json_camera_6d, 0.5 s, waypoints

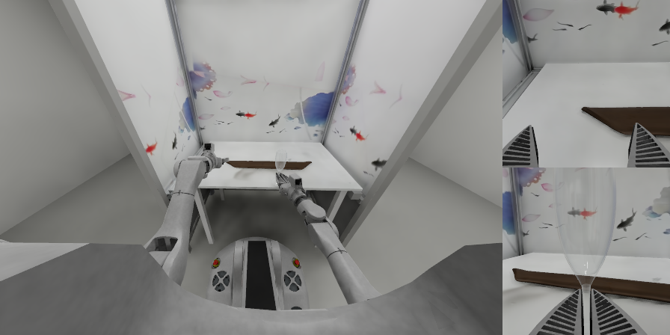R 161 43 838, -27 -46 85, 96 -16 22, 9. L -205 -51 864, -1 -14 99, 100 0 1, 119. Base. Camera 577, -1 -83 -55
{"right": {"position": [0.161, 0.043, 0.838], "rotation": [-0.033, -0.875, -0.483, 0.964, -0.156, 0.217], "gripper": 0.009}, "left": {"position": [-0.205, -0.051, 0.864], "rotation": [0.002, -0.990, -0.142, 1.000, 0.001, 0.007], "gripper": 0.119}, "base": [0.000, 0.000, 0.000]}

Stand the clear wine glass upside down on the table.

{"right": {"position": [0.160, 0.031, 0.828], "rotation": [-0.036, -0.876, -0.482, 0.963, -0.159, 0.217], "gripper": 0.004}, "left": {"position": [-0.205, -0.051, 0.864], "rotation": [0.002, -0.990, -0.142, 1.000, 0.001, 0.007], "gripper": 0.119}, "base": [0.000, 0.000, 0.000]}
